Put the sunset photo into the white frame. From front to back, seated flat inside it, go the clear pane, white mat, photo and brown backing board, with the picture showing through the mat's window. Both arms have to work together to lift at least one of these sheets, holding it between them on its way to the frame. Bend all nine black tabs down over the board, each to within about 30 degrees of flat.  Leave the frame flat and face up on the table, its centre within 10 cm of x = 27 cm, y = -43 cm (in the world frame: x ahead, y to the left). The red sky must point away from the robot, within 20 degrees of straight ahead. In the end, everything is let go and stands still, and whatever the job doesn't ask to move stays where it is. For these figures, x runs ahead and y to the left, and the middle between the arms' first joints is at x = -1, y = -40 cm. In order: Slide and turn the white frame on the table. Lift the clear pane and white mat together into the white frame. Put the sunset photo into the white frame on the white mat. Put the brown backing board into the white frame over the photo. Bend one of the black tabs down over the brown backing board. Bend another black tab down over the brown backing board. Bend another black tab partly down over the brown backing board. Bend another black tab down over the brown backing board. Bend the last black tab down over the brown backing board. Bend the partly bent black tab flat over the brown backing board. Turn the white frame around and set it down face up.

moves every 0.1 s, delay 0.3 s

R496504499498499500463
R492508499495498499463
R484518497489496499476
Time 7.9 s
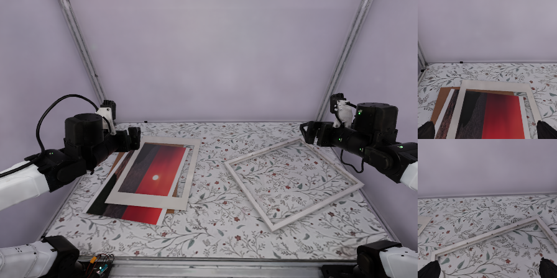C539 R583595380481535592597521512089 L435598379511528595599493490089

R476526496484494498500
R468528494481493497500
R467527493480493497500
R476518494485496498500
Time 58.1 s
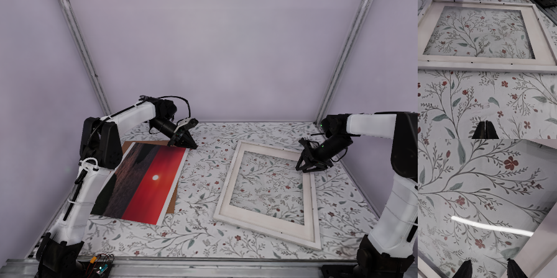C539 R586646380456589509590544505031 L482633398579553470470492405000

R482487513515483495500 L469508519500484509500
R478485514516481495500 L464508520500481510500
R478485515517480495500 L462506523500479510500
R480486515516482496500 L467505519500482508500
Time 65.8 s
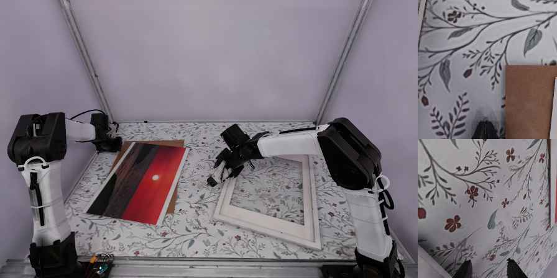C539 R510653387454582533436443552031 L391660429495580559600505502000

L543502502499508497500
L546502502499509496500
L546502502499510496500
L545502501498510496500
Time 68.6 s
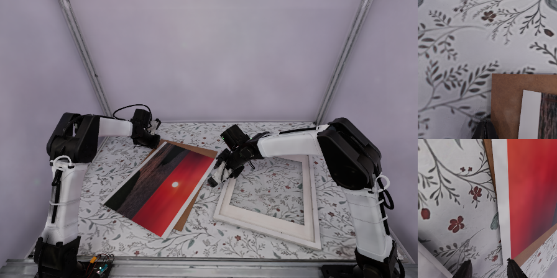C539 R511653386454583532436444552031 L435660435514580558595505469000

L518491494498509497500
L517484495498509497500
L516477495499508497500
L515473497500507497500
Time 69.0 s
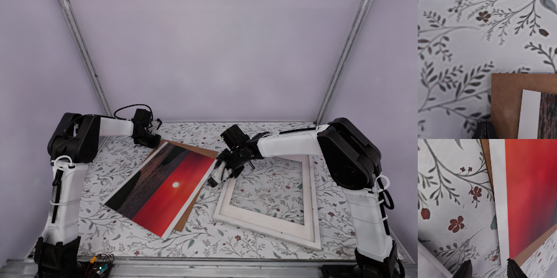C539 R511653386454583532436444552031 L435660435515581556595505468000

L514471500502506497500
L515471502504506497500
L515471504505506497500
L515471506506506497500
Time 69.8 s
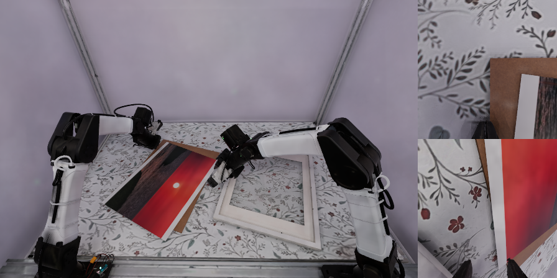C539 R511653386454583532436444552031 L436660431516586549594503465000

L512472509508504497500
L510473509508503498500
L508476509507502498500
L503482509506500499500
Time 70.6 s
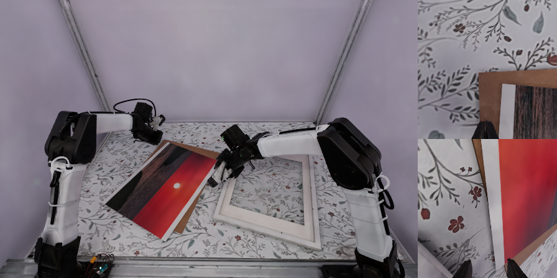C539 R511653386454583532436444552031 L440652433523582553591501459000

L496506499
L497506499
L498506498
L498506498
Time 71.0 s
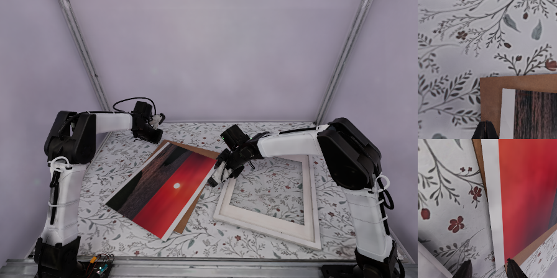C539 R511653386454583532436444552031 L440652433523581554591501459000

L498506498
L499506498
L499505498
L500506491
L501506484498502500500
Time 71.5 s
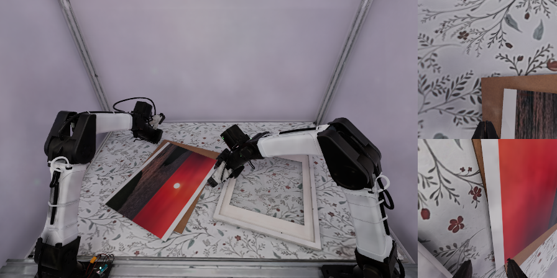C539 R511653386454583532436444552031 L440652433522581554592502460000

L503506470498504500500
L505498461500506500500
R496501500500498500500 L507489461503507499500
R493502500500497499500 L511483468505507498500
R492502500500496499500 L513485478505507497500
R492512498499496498500 L512496484503506497500
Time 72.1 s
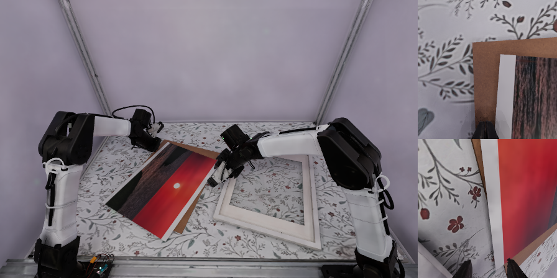C539 R511653386454583533436444552031 L438658423521585549591502459000

R494521495498495497500 L510505487502505498500
R496523494498495497500 L508506491501504498500
R497521494499495497500 L508506494501503498500
R497517495500496498500 L508503498502503498500
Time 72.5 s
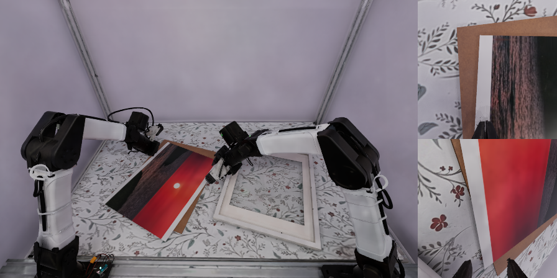C539 R508651388452581533437442551031 L439656416523583551589503455000

R496515496501496499500 L507505498501502498500
R497517496500497499500 L507508496500502498500
R497520495500497499500 L507510496
R498520494500497498500 L507511495499502498500
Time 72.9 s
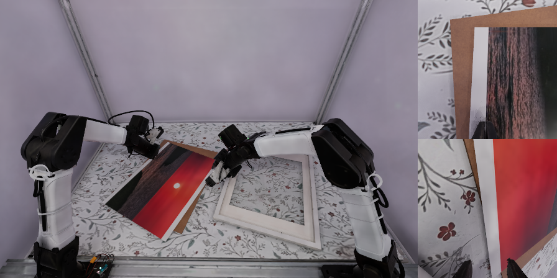C539 R508655388453582531435444551031 L439658415524582551589503454000

R499519494500497498500 L506512495498502499500
R500520493500497498500 L506514495498502499500
R501519492499497497500 L506513494497502499500
R501519492499497497500 L506514494497502499500
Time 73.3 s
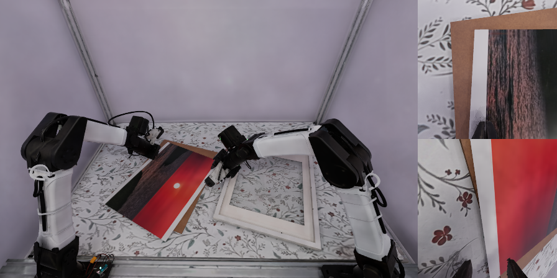C539 R507656389452582532436443551031 L440658416524581553589504454000

R502519491499497497500 L505514493496502499500
R501517491499497497500 L505514493496502499500
R501517491499497497500 L505515492496502499500
R501517491499497497500 L505514492496502499500
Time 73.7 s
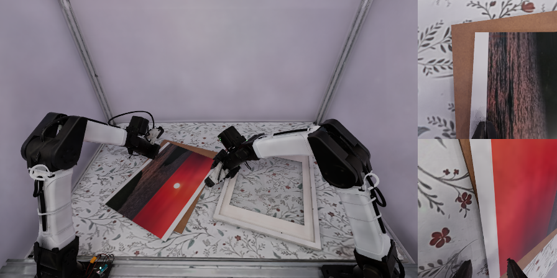C539 R507656389452582532436442551031 L440658416524581554589504454000

R502516492499497497500 L505514493497502499500
R501511495 L504510495497502499500
R501504499 L502508495
R501504499 L501508494497501500500
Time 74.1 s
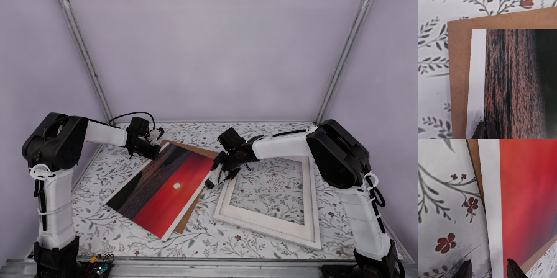C539 R507659387452582531434443550031 L440659416525581553588503453000

R502504499 L500508494497501501500
R502503499 L500508494497501501500
R502504498 L500508494497500501500
R502504498 L500508494497500501500
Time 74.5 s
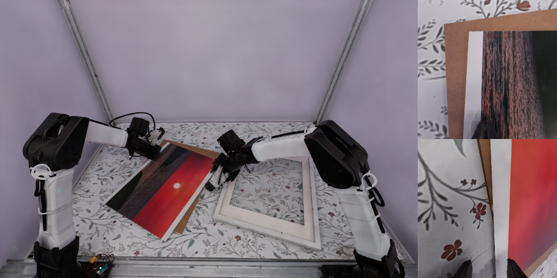C539 R507660387452582531433443548031 L441659416526580553588502453000

R502504498 L500507494497500501500
R502504498 L500507494497500501500
R502503498 L500507494497500501500
R502503498 L500507495
R502503498 L500506495
R502503499 L500506496
R502503498 L500506496
R502503498 L500506496
R502503499 L500506496
R502503498 L500506496
R502503499 L500506496
R502503499 L500506496
R502503499 L500506496
R502503498 L500506496
R502503499 L501506495
R502503499 L503506494
R502503499 L505506493
R501502499 L507506491
R501502499 L506506491
R501502499 L506506490497499500500
R501502500 L507506489496499500500
L506506489496499500500
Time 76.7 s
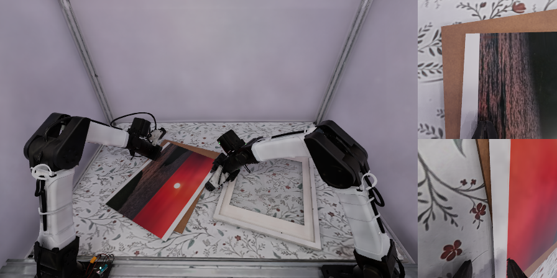C539 R507660387452582531433443548031 L443659416527580554587504452000

R501502499 L505506488495499500500
R501502500 L504506487495499500500
R501502499 L502506488495498500500
L502506488495498500500
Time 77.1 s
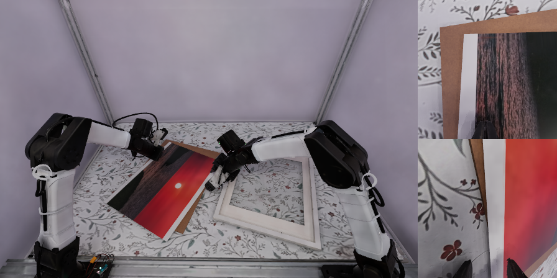C539 R507660387452582531433443548031 L444659416527579555587505451000

R501502500 L501506488495498500500
R501502499 L501506488494499500500
R501502499 L500506488494499500500
R501502500 L500506488494499500500
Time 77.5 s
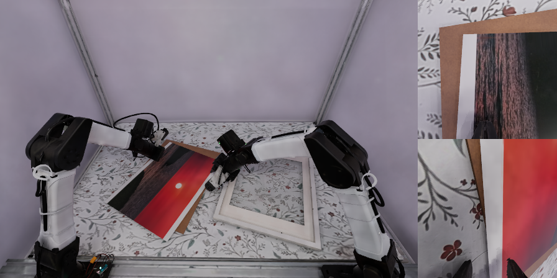C539 R507660387452582531433443548031 L445659416526579555587505451000

R501502499 L500506488494499500500
R501502499 L501506488494499500500
R501502500 L500506488494499500500
R501502499 L500506488494499500500
R501502499 L500506488494499500500
L500506488494499500500
R501502500 L500506488494499500500
R500502500 L501506488494499500500
R499501501 L500506488494499500500
R497501502 L500506488494499500500
R495501504 L500506488494499500500
R493501506 L501506488494499500500
R491500507 L500506488494499500500
R492500506 L500506488494499500500
R492500506 L500506488494499500500
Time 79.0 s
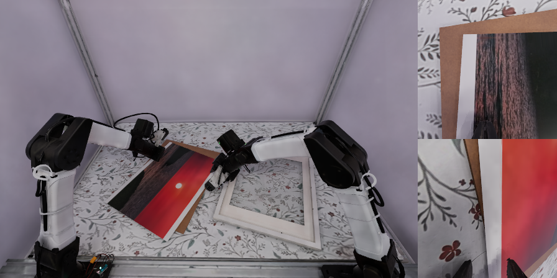C539 R507660388452582531433443548030 L445659416527579555587505451000

R493500505 L500506488494499500500
R494500504500500499500 L500506488494499500500
R496500503 L500506488494499500500
R497500502 L500506488494499500500
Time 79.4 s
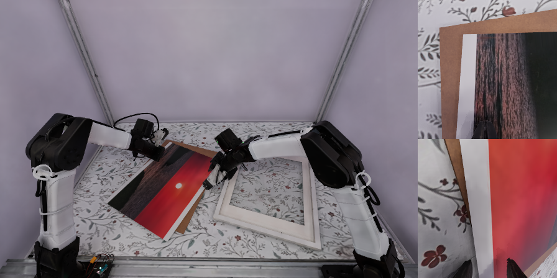C539 R504660389452582530433443548030 L445659416527579555587505451000

R497500502 L500506488494499500500
R497500502 L500506488494499500500
R497500502 L501506488494499500500
R497500502 L500506488494499500500
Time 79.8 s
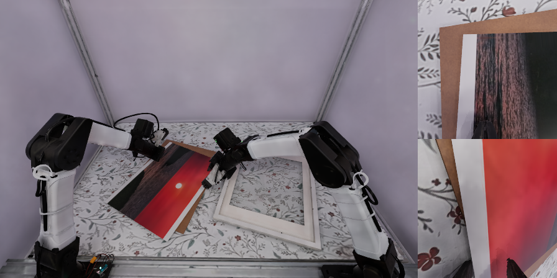C539 R504660390452582530433443548030 L445659416527579555587505451000

R497500502 L500506488494499500500
R497500502 L500506488494499500500
R497500502 L500506488494499500500
R497500502 L500506488494499500500
R497500502 L500506488494499500500
R497500502 L500506488494499500500
R497500502 L500506488494499500500
R496500502501500501500 L500506488494499500500
R495499503 L500506488494499500500
R494497504504500506500 L500506488494499500500
R493496504506500510500 L500506488494499500500
R491494504510500515500 L500506488494499500500
R489491505512500520500 L500506488494499500500
R488489507513500522500 L500506488494499500500
R486488508513499524500 L500506488494499500500
R484485509514499525500 L500506488494499500500
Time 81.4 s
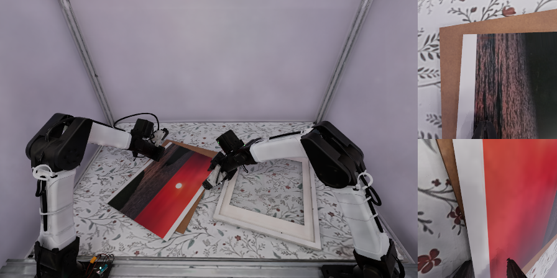C539 R504659390445576535438435544030 L445659416527579555587505451000

R483481509515499525500 L500507488494499500500
R483475510515499524500 L500507488494499500500
R480469511515499524500 L501507488494499500500
R480462511516499525500 L501507488494499500500
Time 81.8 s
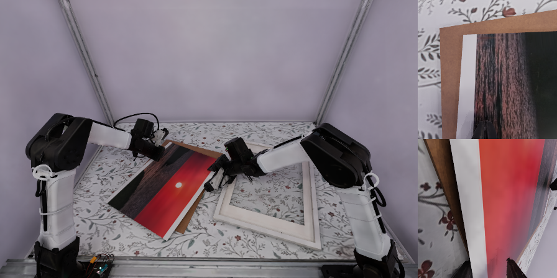C539 R503659390433560542452420536030 L445659416526579556587505452000

R481455510517499526500 L501507488494500500500
R483453509516499525500 L501507489495500500500
R485452508514499523500 L501507489495501500500
R486455507511499519500 L501507489495501500500
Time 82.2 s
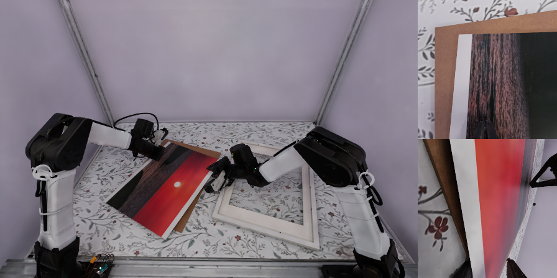C539 R501658391426548547462412530030 L445659416526579556588505453000

R487458507509499516500 L501508489495501500500
R488460507508499513500 L501508489495501500500
R489460507508499512500 L501508489495501500500
R489461506508499511500 L501508489495501500500
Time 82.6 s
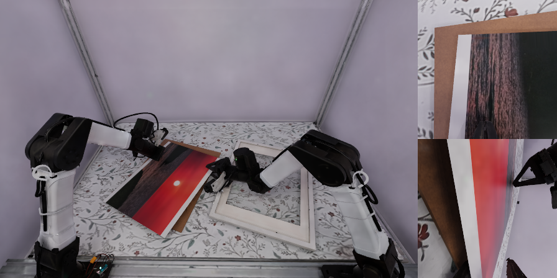C539 R500656392421536550473407524030 L445659416526579556588504453000

R489461506508499511500 L501508489495501500500
R489461506508499511500 L501508489495501500500
R490462506509499511500 L501508489495501500500
R490463506509499510500 L501508489495501500500
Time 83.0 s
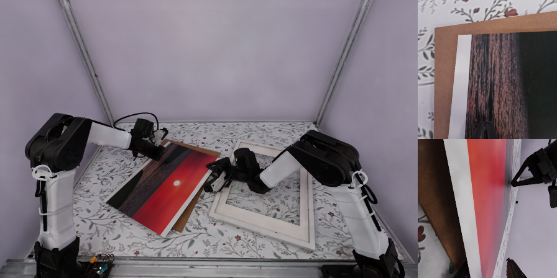C539 R500656392421535550474407524030 L445659415526579556588504453000

R491466506509499508500 L501508489495501500500
R493471506508499506500 L501509489494501500500
R495476506506500505500 L501509489494501500500
R497482505505500503500 L501510489494501500500
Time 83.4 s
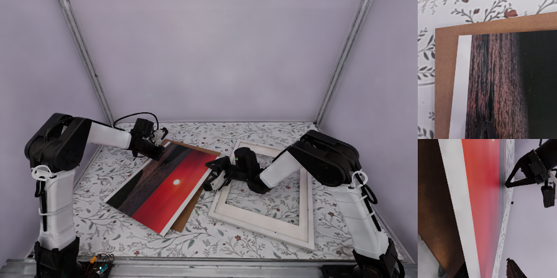C539 R499654392419531550478405523030 L445659415526579556588504453000

R499488503503501502500 L501511489494501501500
R501492502 L500511489494501501500
R501494502 L501511489494501501500
R501495502 L501512489494501501500
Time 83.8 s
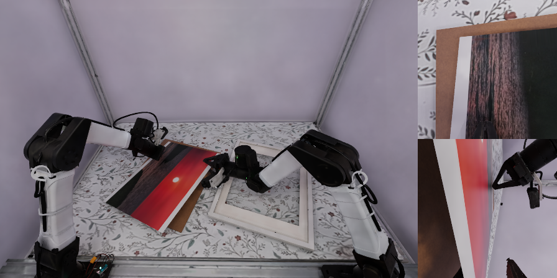C539 R497649393417525550482403518030 L445658415526578556588504453000

R501497502 L500512489494501501500
R502499501 L501512489494501501500
R502502501 L500512489494501501500
R502503501 L500512489494501501500
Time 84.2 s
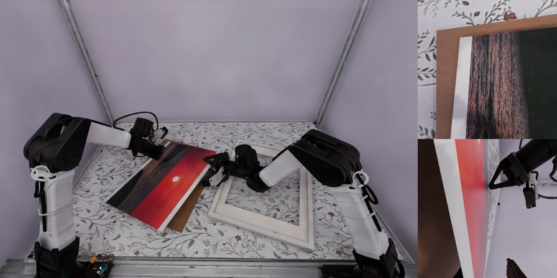C539 R497647393417523551483403517030 L445658416526578556588504453000

R502503501 L500512489494501501500
R501503500 L500512489494501501500
R501503500 L500513489494501501500
R501503500 L500512489494501501500
R501503500 L500513489494501501500
R501503500 L500513489494501501500
R501503500 L500512489494501501500
R501503500499500499470 L501512489494501501500
R501503500499500499470 L500513489494501501500
R501502500500500499483 L500513489494501501500
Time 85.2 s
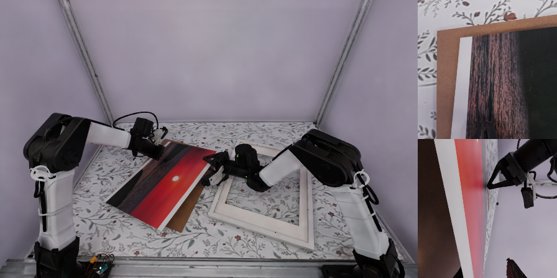C539 R497647393417523551483403517030 L445658416526578556588504453000

L500514489494501501500
L500514489494501501500
L500514489494501501500
L500513489494501501500
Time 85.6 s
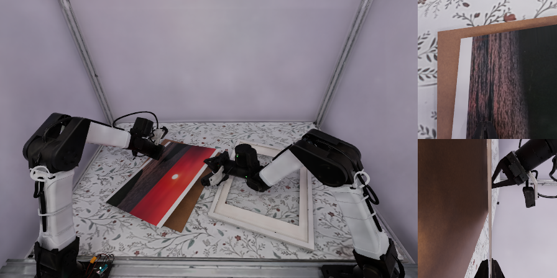C539 R497647393417523551483403517001 L445657416526578557588504453000

R500502500 L499513490494501501500
R501500499 L495510491494501501500
R501498499 L491506493494501501500
R503491498 L484501495494501501500
R504484497 L477495498494501501500
R512477490498498502499 L471490500494501501500
R520470484498497505499 L467486502495500503500
R528466478498496509499 L466485505498498504500
R530462474497494512499 L470480511502497504500
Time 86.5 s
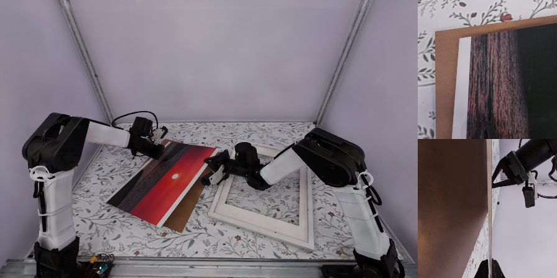C539 R497645393418526551481404518001 L445657414531579552587499450000

R528462477497494514499 L477474518506498503500
R527466475496493514499 L482471523509498503500
R526474472495492513499 L484471523510498503500
R525476471494492513499 L484471525512498503500
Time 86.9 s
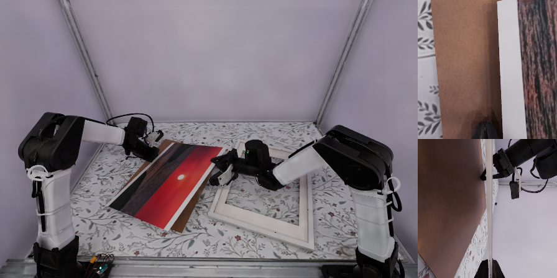C539 R506635386415522548485403518001 L440659410529585543587496450000

R526471470494492514499 L486469526512499502500
R528475468492493513499 L488468525512500502500
R528490469488493509499 L490467524511501501500
R530499468484494507499 L496464523511504500500
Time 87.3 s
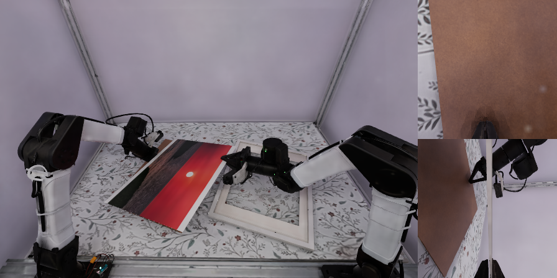C539 R514625379411514544495402519001 L439659409529586541586495449000

R531502468482494507499 L500460522511507500500
R531504468481495506499 L503457522512509498500
R531504468480495506499 L507453523513511497500
R531506468479494506499 L510450524514512496500
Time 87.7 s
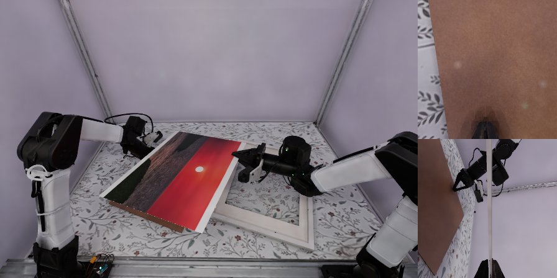C539 R523617371409506541504403524001 L438659408529588537584495446000

R530511469478494504499 L511448525514512496500
R530514469476494503499 L512446525514513495500
R530515468475494503499 L513446523514515494500
R527517471475494503499 L513450521514514494500
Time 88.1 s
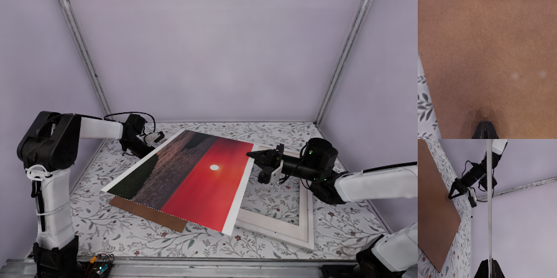C539 R532610363408500538512405530001 L439657406533589531579492439000

R523521475475494502499 L515450519513516494500
R518524479475494501499 L516449517513517493500
R511529486463495503499 L519445517513519492500
R505531491452496507499 L520448515513520491500
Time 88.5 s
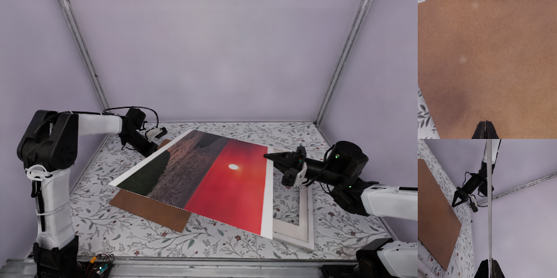C539 R543603354407495536519409537001 L442651406540588525569489429000

R500532497436496512499 L521451512512521491500
R499534500425497516499 L522455509511521491500
R500532501418498519499 L521457508511521490500
R500531502414499520499 L520458508511520490500
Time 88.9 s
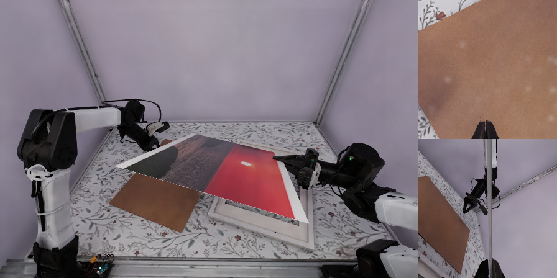C539 R546602350406496534525423558001 L447641406549585519556486418000

R500531502413499521499 L518461509511516491500
R500530501412499521499 L515465511512513492500
R500528501413499522499 L511471512512509493500
R500528501413499522499 L508474514512506494500
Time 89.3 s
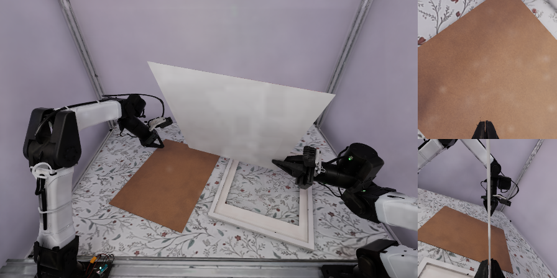C539 R545602349406497534534479592001 L450635404557582510540483410000

R500527501419499520499 L510476515512506494500
R500527501425499518499 L513476516513506493500
R503529500442500511499 L520476513513511490500
R505531500457500505499 L527475510514515488500
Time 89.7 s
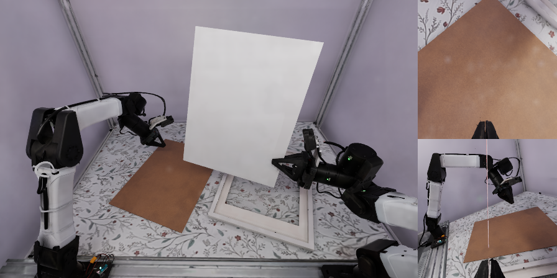C539 R545602349406498534529549582001 L452634403559580506534481408000

R512536497464501500499 L534475507514519485500
R517540494467501498499 L538475504515522483500
R522546491465501496499 L541474501515523481500
R524550488462501495499 L542473500516523480500
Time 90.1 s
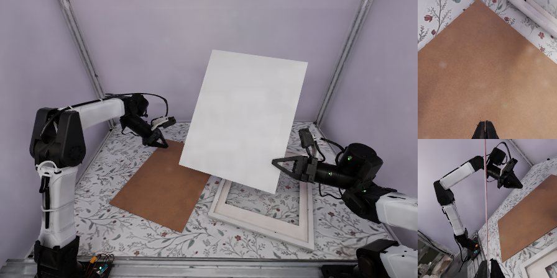C539 R546602349406500534521579557001 L456634401564577499524480405000

R525554487460500494499 L542472499516523479500
R525555485458500495499 L542472498516522477500
R525554482460499496499 L540472499515521477500
R525550480463498498499 L537473499515519477500
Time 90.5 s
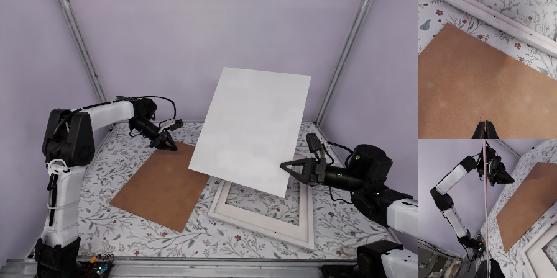C539 R553606348408508538524588541001 L465635398571569488504480402000

R526545478469497500499 L530473503514515480500
R524541477473496503499 L522473505513511483500
R517535477478495505499 L516473508513507486500
R512530476481494507499 L511474511512504488500
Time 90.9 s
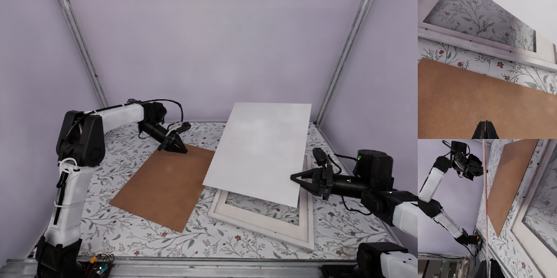C539 R564618347412524540531595510001 L476636394578558475481484403000

R508522476486494507499 L508475512512503490500
R506514479490495508499 L507477513511502491500
R504509482492496508499 L507477513511501492500
R502506483493497509499 L507478514511501492500
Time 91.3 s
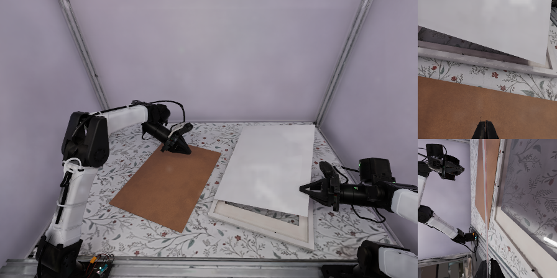C539 R571629344412532536532595493001 L478635393580554472476486404000

R500502486493497510499 L507478514511501492500
R500500488493498510499 L506479513510501493500
R500499489493499510499 L505484511508501494500
R501499490492500511499 L502491507505500497500
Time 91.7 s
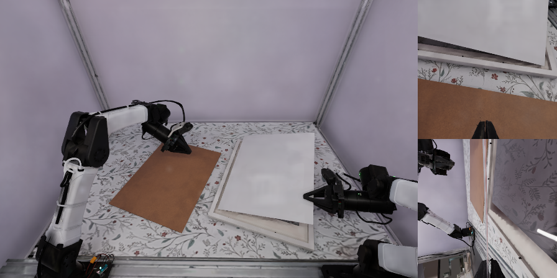C539 R574633341412534533533594491001 L479633394581552473475489404000

R501499491492500510499 L500496503503500499500
R498498492492500510499
R496496492494500509499
R496496493494500509499
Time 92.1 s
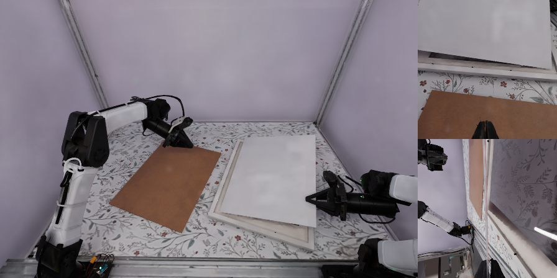C539 R576635340411533532532594489001 L481630396583550475473497404000

R496496493493501509499
R496496494492501509499
R496495495493501509499
R497495496494501507499
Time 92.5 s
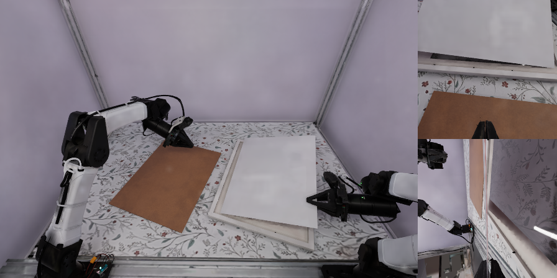C539 R576635340411533531531595491001 L481630397583550476473498404000

R498496497496501505499
R499497499498501503499
hold
hold
